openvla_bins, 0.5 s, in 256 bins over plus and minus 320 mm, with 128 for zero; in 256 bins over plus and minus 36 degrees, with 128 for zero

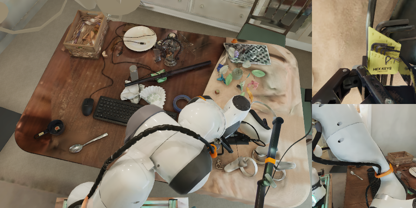R 306 152 1095, -1 46 89, -100 -1 -1, 48. Camera 1130, 1 -45 -89

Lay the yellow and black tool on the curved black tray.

112 147 118 127 147 164 26
